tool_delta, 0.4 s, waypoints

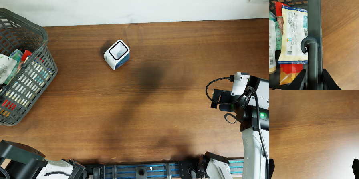R 344 705 246, 10 83 55, 99 -4 -12, 97. L -459 652 218, 17 81 56, 86 15 -48, 20. Camera 919, 0 93 36, 100 0 0

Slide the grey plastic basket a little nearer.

R500501500500501500500 L512518492505499495480
